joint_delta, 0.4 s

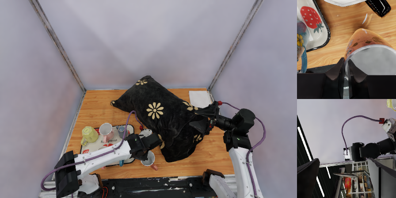R joints -17 53 48 3 -79 99, 229 -194 370, 46 89 0, -17 9 -98, 80. L joints -64 87 69 -61 -15 -48, 136 61 117, 29 -5 -96, -25 -97 -3, 6. Camera -66 33 891, 62 -3 -79, -4 -100 1

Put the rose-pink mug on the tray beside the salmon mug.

R500500500500500500501 L533471733282537650494
